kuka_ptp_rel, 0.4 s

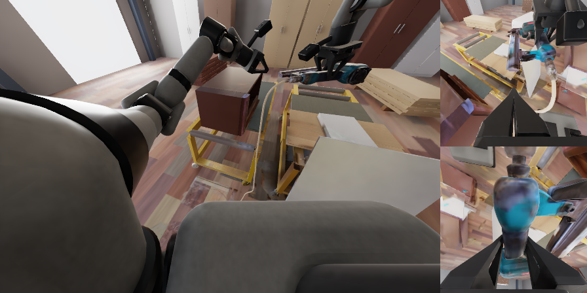R joints -106 39 -85 -54 9 -5 -94, 549 -315 516, 0 -21 -98, 99 15 -3, 38. L joints -60 11 -24 -85 26 49 -57, 614 -115 520, 15 -87 -47, -99 -17 1, 0. Torso joints 539. Base. Camera 60 60 667, 69 2 -72, 0 -100 -2

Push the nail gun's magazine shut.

R: PTP_REL {A1 -0.64, A2 0.07, A3 0.20, A4 -0.15, A5 0.33, A6 -0.57, A7 0.64}
R: GRIP(0.0)
L: PTP_REL {A1 0.00, A2 -0.04, A3 0.13, A4 0.10, A5 -0.21, A6 0.10, A7 -0.41}
